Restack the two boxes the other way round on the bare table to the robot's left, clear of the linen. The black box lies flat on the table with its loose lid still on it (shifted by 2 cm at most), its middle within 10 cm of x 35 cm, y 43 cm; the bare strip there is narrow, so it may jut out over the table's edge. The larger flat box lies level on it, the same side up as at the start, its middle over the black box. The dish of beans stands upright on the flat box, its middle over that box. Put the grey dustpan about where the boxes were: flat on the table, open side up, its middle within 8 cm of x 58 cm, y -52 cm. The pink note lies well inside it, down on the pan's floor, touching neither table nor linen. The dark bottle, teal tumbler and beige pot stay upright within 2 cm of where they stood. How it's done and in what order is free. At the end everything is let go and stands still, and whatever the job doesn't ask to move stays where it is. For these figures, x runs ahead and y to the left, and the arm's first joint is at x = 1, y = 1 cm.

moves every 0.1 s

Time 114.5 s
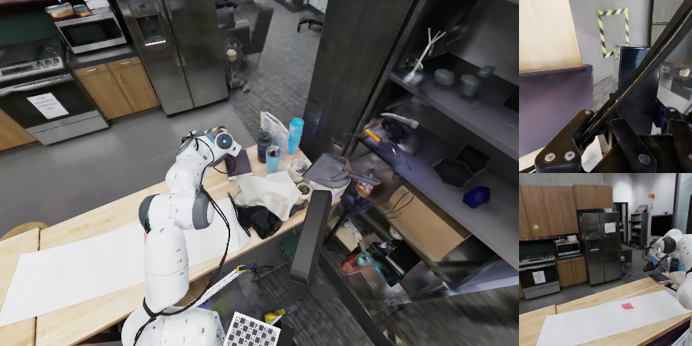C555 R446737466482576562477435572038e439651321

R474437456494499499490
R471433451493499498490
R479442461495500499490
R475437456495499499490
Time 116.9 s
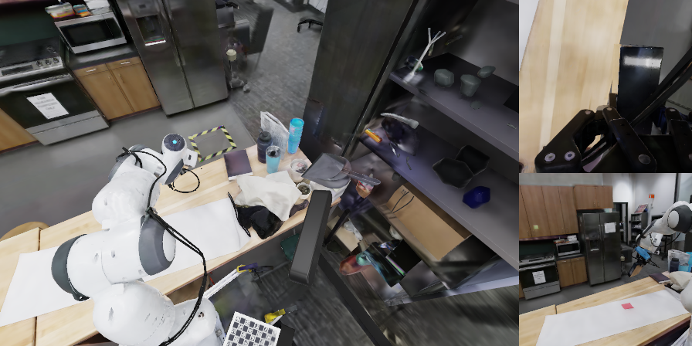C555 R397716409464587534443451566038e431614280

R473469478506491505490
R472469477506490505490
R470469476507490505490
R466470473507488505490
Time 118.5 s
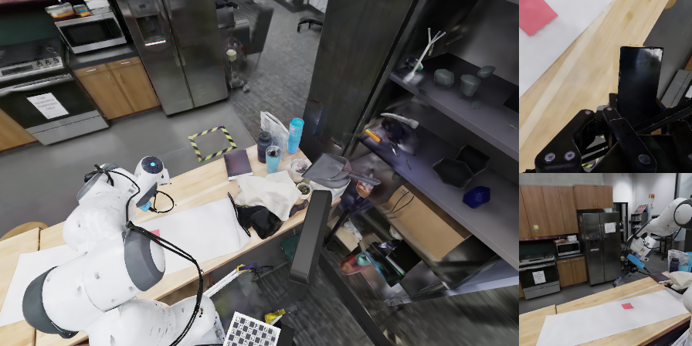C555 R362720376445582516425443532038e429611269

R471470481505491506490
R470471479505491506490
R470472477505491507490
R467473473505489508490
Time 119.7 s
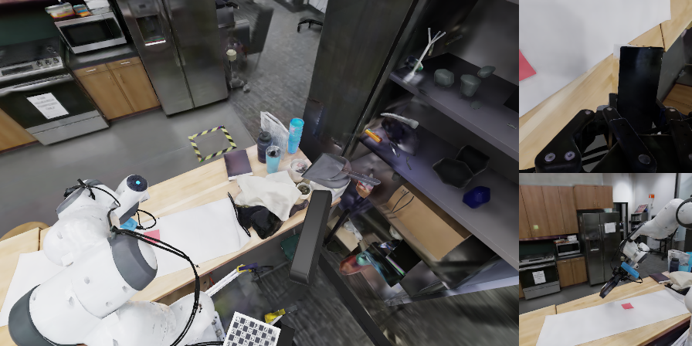C555 R340725350434575500425435507038e427610265

R478475478503494508490
R478477476503494509490
R478477474503494509490
R475479469503493511490
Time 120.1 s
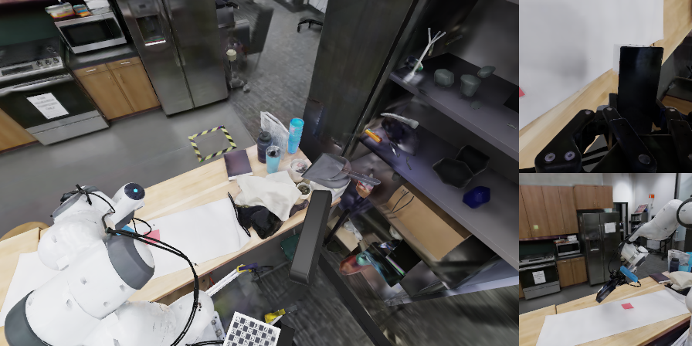C555 R334728340431572495427431502038e426610264

R479477477503495509490
R480478475502495509490
R479479473502495510490
R477481468502495512490
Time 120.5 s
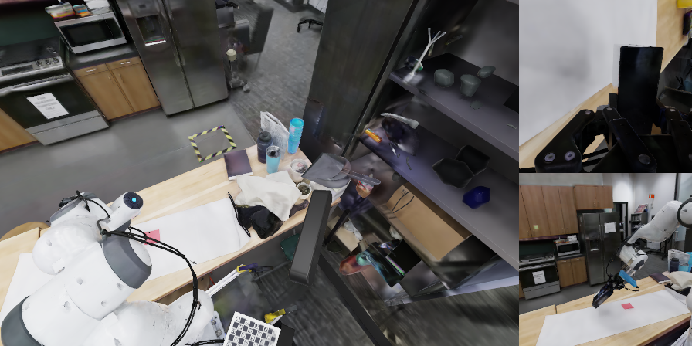C555 R330730330428569490431428497038e425610264

R481479476502496510490
R482481475502496510490
R481482473501496511490
R479484468501496512490
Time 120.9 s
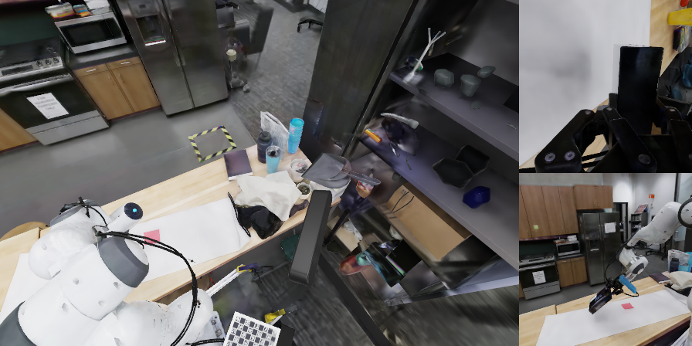C555 R326733320425564486436424494038e424610263

R482483476501497511490
R481485474501497511490
R480486473500497511490
R478489469500496512490
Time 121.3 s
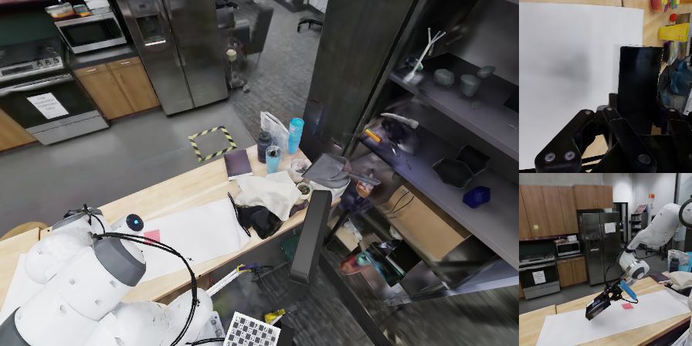C555 R324736309422559482441420492038e423610262

R480487476500497510490
R479489475500496511490
R477490474500496512490
R475491469499496513490
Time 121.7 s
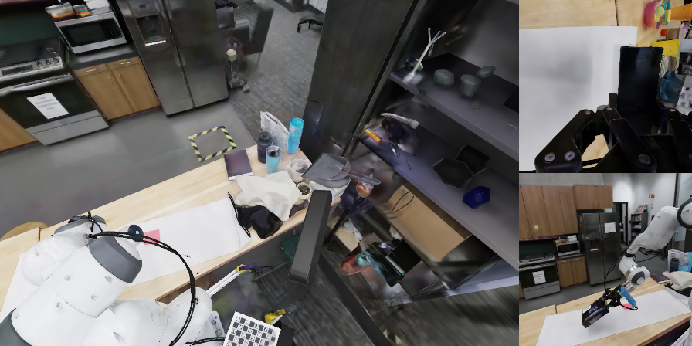C555 R321740298419554477446416491038e421611263

R478490477500497511490
R478491475500497511490
R476491473499497511490
R475492468499496513490
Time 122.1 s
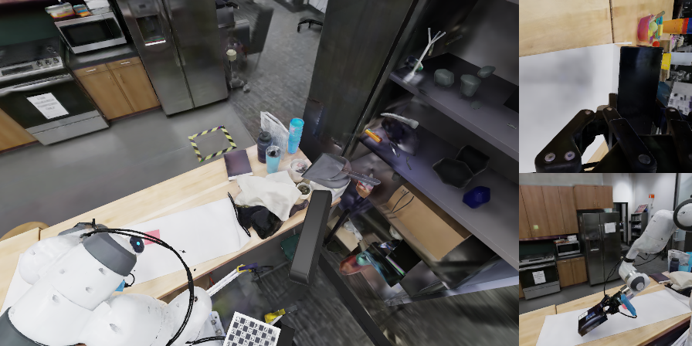C555 R318744287417549473452413490038e417612265

R477490476499497511490
R477492475499497511490
R476493473499497512490
R474494468499496513490
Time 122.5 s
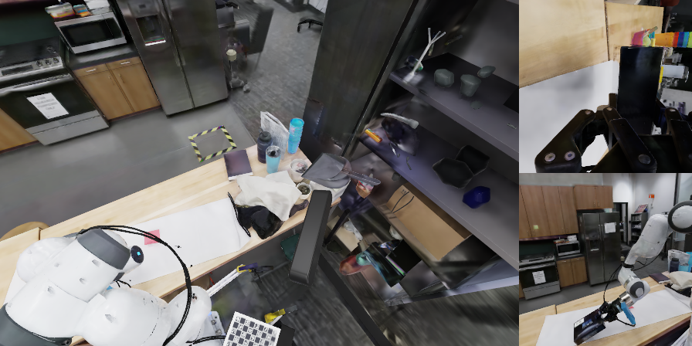C555 R315747276415543469458410489038e413614267

R476492475499497511490
R478495474499497511490
R480497473499498511490
R480499469498498512490
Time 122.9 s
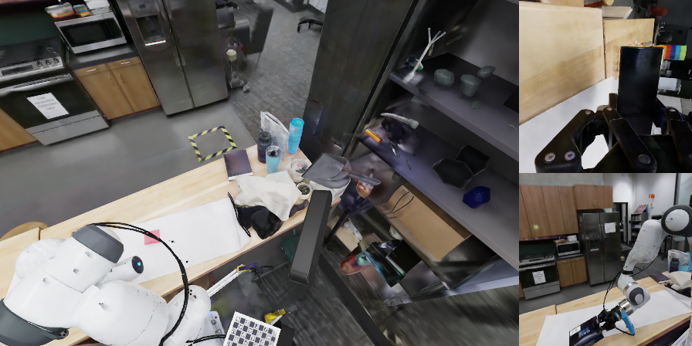C555 R313752266414538465464407488038e407617270

R487504467498499512490
R493508468498500511490
R498509471498502510490
R496503482499502509490
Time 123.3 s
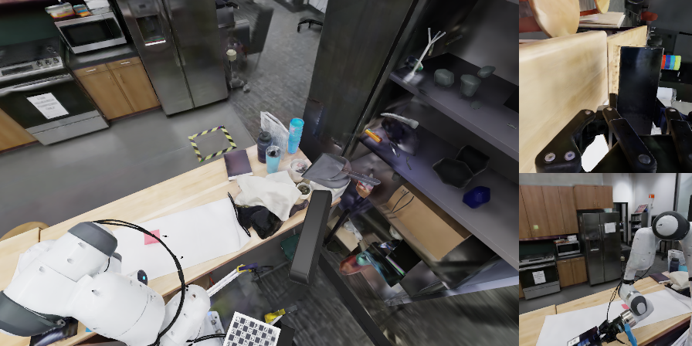C555 R315759254413533463469405489038e400622274

R496501487499503508490
R495498492499503508490
R494496493499503508490
R494495493499503508490
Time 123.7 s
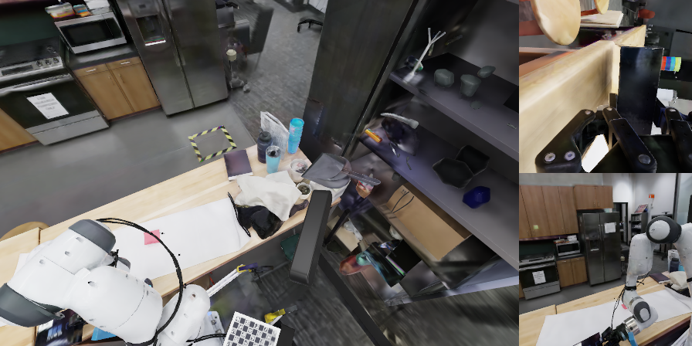C555 R318764250412530465471405490038e395626277

R493493495499502507490
R492492496499502507490
R491490499499501506490
R490492500499501505490
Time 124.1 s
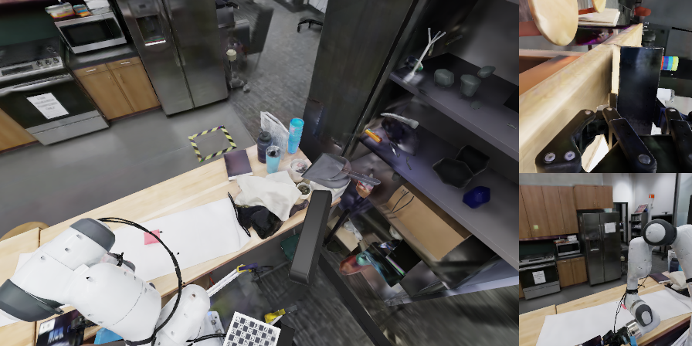C555 R319765248410528466473404491038e393629279

R490494502499501504490
R490497503500501504490
R490499503500501504490
R490499504500500503490
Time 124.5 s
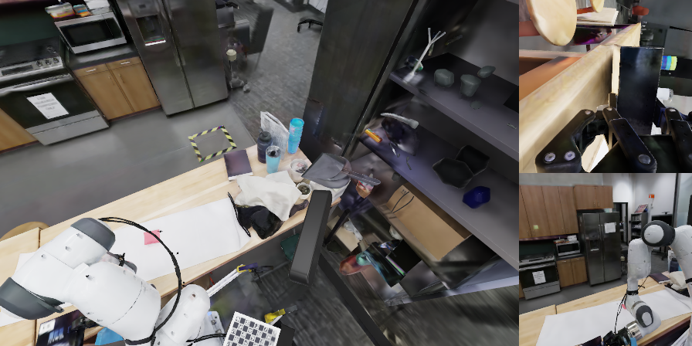C555 R319766247410527466475404492038e392630280

R490498504
R489497504
R489497504
R489497504
R489497504
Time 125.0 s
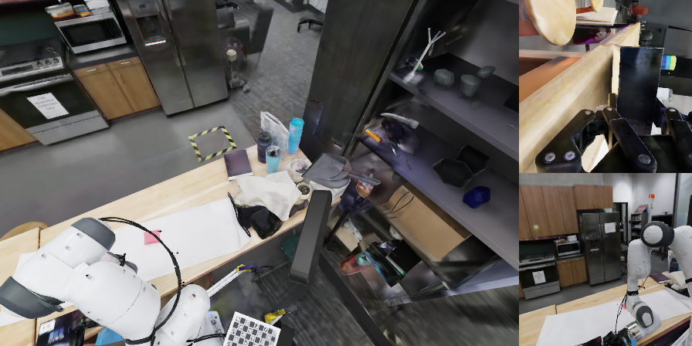C555 R319766247410526466475403492038e391631280

R489497504
R491497504
R494496503
R497496502
